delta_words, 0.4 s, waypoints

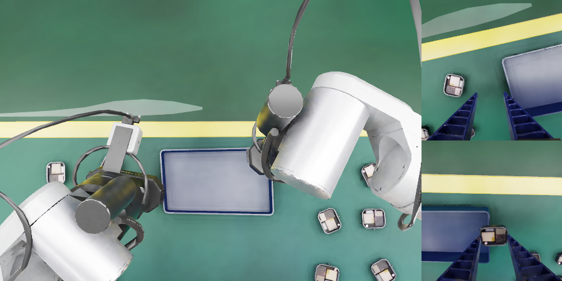R 117 648 31, -1 100 0, 100 1 6, 44. L -137 653 7, 7 96 29, 98 -2 -19, 43. Camera 709, -1 99 11, 100 1 0

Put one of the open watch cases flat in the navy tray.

R left 33 down 4 tipaway 0 close 12 L left 22 down 4 away 6 tipnear 4 ccw 18 tipright 2 open 11
